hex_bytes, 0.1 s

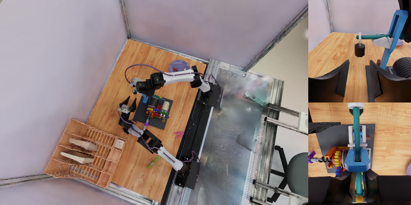R -41 1164 428, -36 92 13, 31 -1 95, 14. L -156 1215 413, 29 -26 92, 94 -7 -32, 41. Camera 1349, 0 95 30, 100 0 0

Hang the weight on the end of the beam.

800800800800800800ACF81A80A8077FE809814832
